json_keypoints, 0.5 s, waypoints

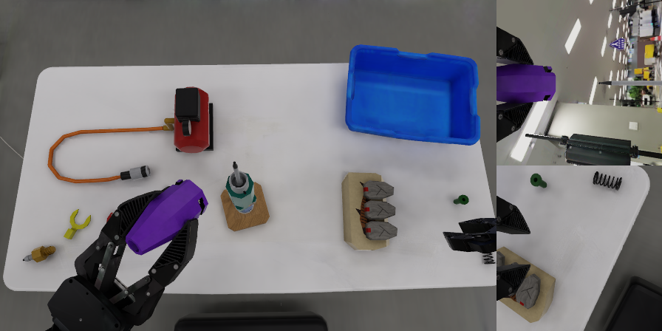R 353 -418 146, 12 18 -98, -45 89 11, 38. L 352 84 483, 75 -61 26, 64 77 0, 44. Camera 302 -1 849, 27 1 -96, 0 -100 -1
{"right": {"points": [338.8, -439.7, 263.3, 366.2, -443.3, 143.0, 340.4, -391.8, 149.5]}, "left": {"points": [262.9, 158.2, 452.3, 372.7, 109.0, 483.0, 332.2, 59.8, 482.9]}}

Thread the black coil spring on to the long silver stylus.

{"right": {"points": [327.9, -533.5, 204.8, 336.5, -557.3, 83.9, 327.1, -499.6, 86.1]}, "left": {"points": [262.9, 158.1, 452.4, 369.3, 104.8, 483.1, 335.6, 63.9, 483.0]}}
